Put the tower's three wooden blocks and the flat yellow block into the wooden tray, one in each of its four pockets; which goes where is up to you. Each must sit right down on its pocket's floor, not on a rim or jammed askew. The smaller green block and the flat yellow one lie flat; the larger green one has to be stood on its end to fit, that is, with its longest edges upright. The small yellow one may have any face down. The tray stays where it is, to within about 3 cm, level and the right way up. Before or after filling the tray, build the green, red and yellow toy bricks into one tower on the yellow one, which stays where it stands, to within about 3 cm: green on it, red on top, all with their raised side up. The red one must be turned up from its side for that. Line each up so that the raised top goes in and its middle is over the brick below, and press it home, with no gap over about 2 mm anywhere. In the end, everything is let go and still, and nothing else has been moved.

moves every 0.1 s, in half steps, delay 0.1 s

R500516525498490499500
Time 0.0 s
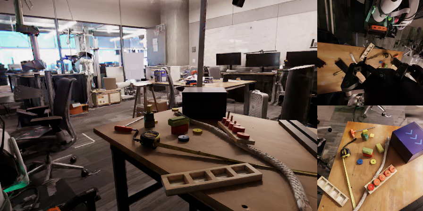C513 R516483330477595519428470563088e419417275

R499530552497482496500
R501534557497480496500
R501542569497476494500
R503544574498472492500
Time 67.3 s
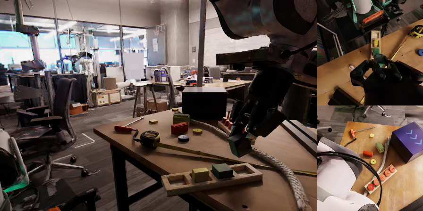C513 R541547350447583485478503598027e481429322

R513504505502500522490
R508508515504500518490
R502510522504500514490
R497512523504500514490
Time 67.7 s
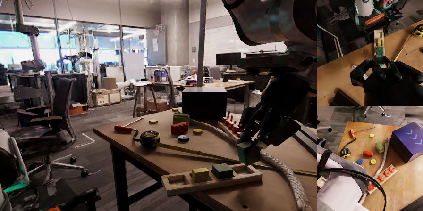C513 R543550348442580485479503598027e486433323

R495512522504500514490
R496512520504500514490
R496512520504500514490
R498508521505500512490
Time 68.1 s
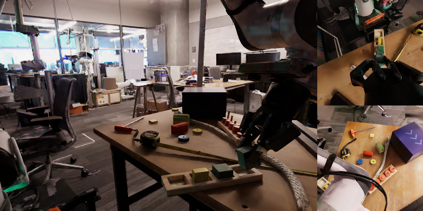C513 R543552348441579485479503598027e488435324

R498504521505500512490
R495498522506500510490
R495494522506500510490
R495494522504500509490
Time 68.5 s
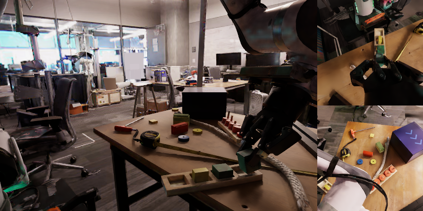C513 R544554348440579485479503598027e489436324

R495494522504500509490
R497496519502500508490
R498500512502500505490
R499502506
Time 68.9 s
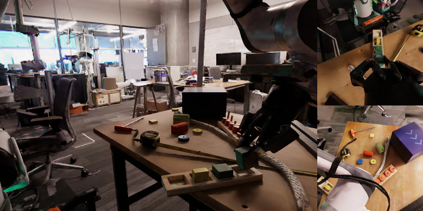C513 R543553350437577487479500598027e490437325

hold
hold
hold
hold
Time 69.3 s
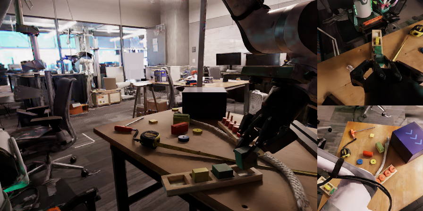C513 R543553350437576486479500598027e490438325

hold
hold
hold
hold
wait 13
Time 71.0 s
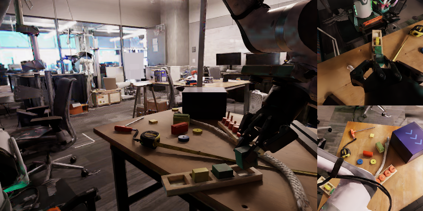C513 R543553350437576486479500598027e490438325

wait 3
R500510500
R498520499
R498520499
R502518501
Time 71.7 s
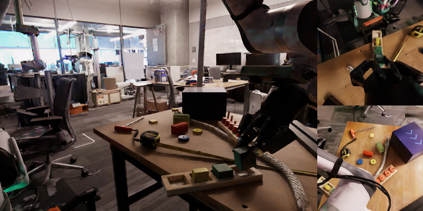C513 R542553350436576486479500598027e490438325

R505514503
R509512505
R509512505
R507510504
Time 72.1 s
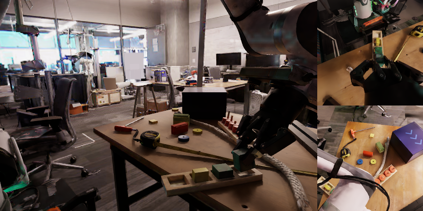C513 R542554350437576486479500598027e490438325

R505514503
R504518502
R499516502
R497514501
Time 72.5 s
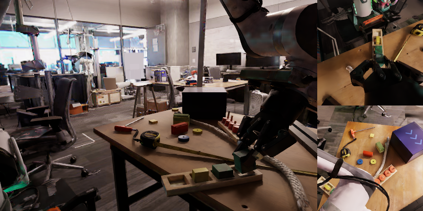C513 R542556350437577486479500598027e490438325

R496510500
R493506501
R491506500
R489504499
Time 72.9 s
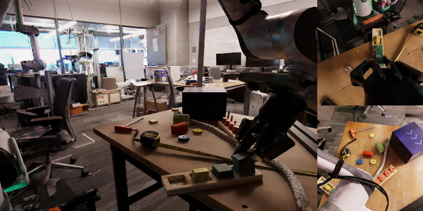C513 R542557350437577486479500598027e491439326

R489506499501498503490
R489506499500498504490
R494510499498498512490
R500512500497498519490
R505512503495500527490
R512510504493500535490
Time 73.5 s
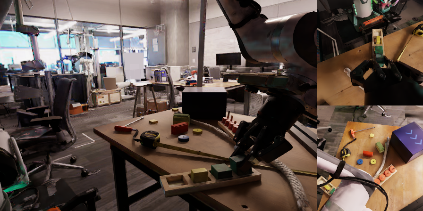C513 R540558350434573485478501598027e492441327

R516508504496500529490
R517508502499500520490
R515508501499500511490
R515506501499500506490
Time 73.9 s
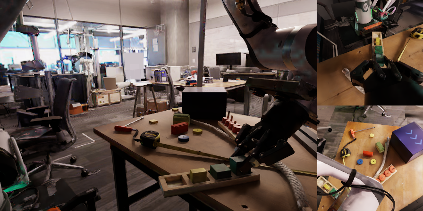C513 R540558350426565484478500598027e497447328

R513506500
R513506500
R512506502
R511506501
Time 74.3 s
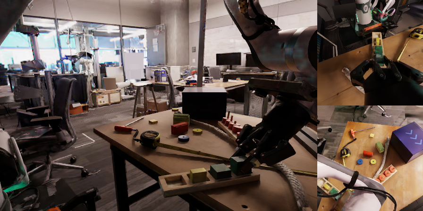C513 R541558350425564483478500598027e498449328

R509506500
R509506500
R507506499
R506506501
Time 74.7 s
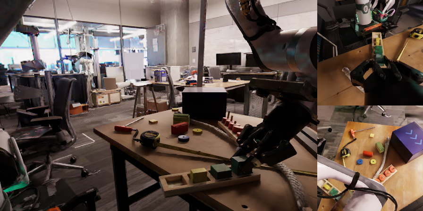C513 R541558350425564483478500598027e499450328

R506506501
R506506501
R506506501
R504506500
R504506500
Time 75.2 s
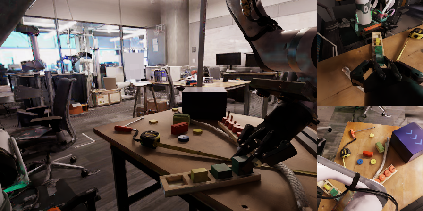C513 R541558350425564483479500598027e499450328

R504506500
R504506500
R504506500501500498514
R503506499501500498512
R503506499501500498512
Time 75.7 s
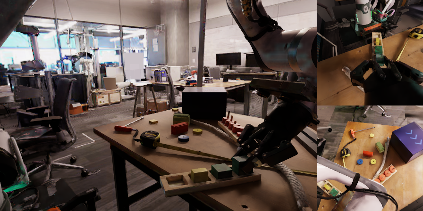C513 R542559350425564484479500598033e499451328

R500502500500500500505
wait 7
R499476497
R499456497
R494432511500510500500
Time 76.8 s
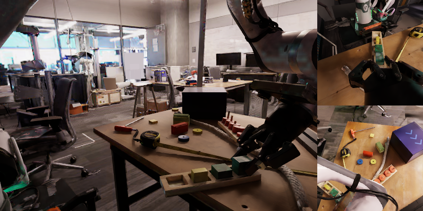C513 R542559350425564484479500598039e499450328

R486410522499520502500
R472422548499534502540
R463442569497542501540
R462466559496536503540
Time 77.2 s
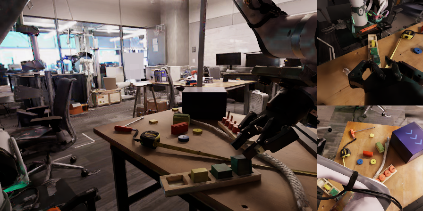C513 R542550357425566494490498600050e497447327

R455484562495536504537
R452494572496540503528
R457498563496536503520
R456498569496538500511
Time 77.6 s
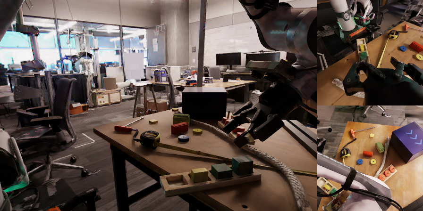C513 R538549368423564507508498600084e496445327

R455496576496540500500
R459494564496536500500
R455492567496538500500
R454492573496542500500
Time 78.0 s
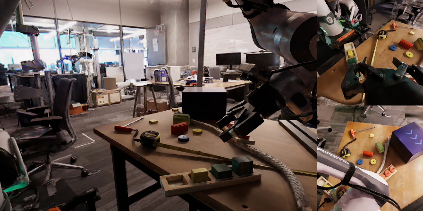C513 R535550379425563520525499597087e493442327

R458492561496536500500
R454494564496538500500
R453494570496542500500
R459494560496538500500
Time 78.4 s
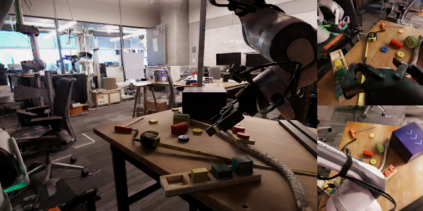C513 R531550391430563533542498591087e490439328

R455494562496538500500
R454494568496542500500
R458494557496536500500
R454494559496538500500
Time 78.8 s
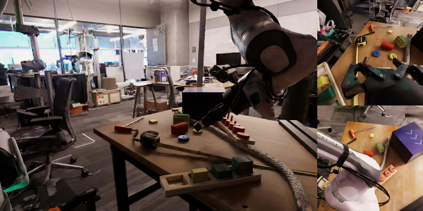C513 R527551402437563545557498582087e486436329

R457494563495542502500
R460494553495538502500
R461496547495534502500
R465496540496532500500
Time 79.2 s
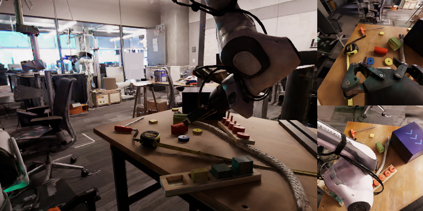C513 R523551413446564555570499571087e481433330

R469496536497530501500
R471496528497526501500
R473494520496522503500
R479494509495516502500
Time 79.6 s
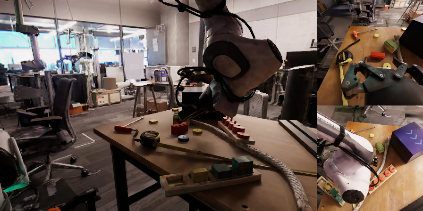C513 R520552420452563561578499563087e479431331

R483498502495514502500
R485504499496512500500
R485508499497512501500
R485512499497512501500
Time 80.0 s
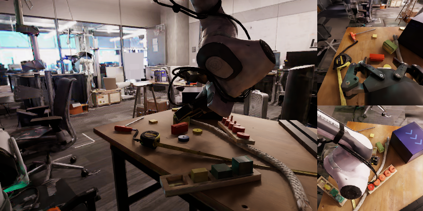C513 R520553421455564562581499559087e478431331

R484514500497512501500
R485512499497510501500
R486508497497506501500
R488504496
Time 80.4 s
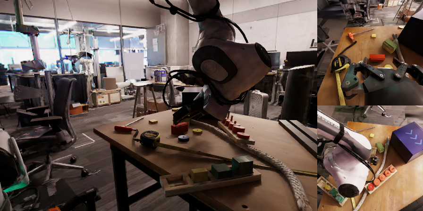C513 R519554422457564564583500556087e477431331

R491504495
R491502495
R491502495
R491502495
R494500494
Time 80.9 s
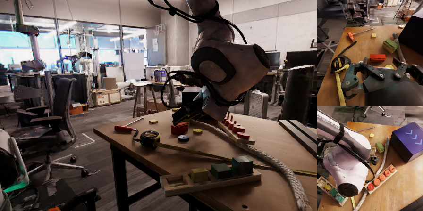C513 R518555422457564564583500556087e477431331

R496496495
R500494496
R502494496
R502496496
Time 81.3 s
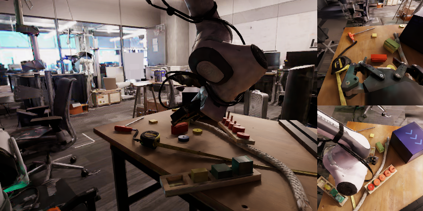C513 R518555422458564564583500555087e476430331

hold
hold
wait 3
R493516512
R487532525
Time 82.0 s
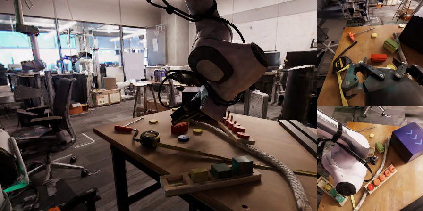C513 R517555421458564564584500555087e476430332

R486544526
R489554524
R496544516
R504530514
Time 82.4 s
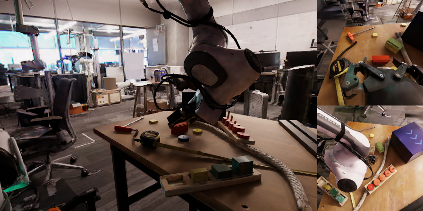C513 R514559423457565563584502554087e476431333

R509518512504496497490
R511510513505496496490
R511510513505496496493
R511510513504496497500
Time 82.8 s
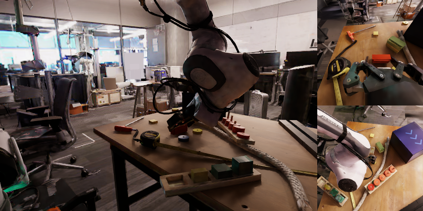C513 R514560423458565563584502555077e477432334

R509510512
R507510508
R504506505
hold
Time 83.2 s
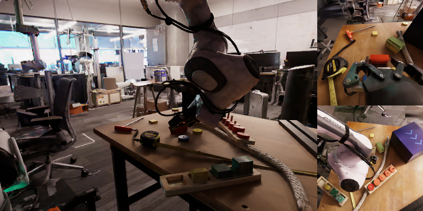C513 R515562425457564563583500556077e478434335

hold
R499496497
R497496496500500500460
R497498496500500500460
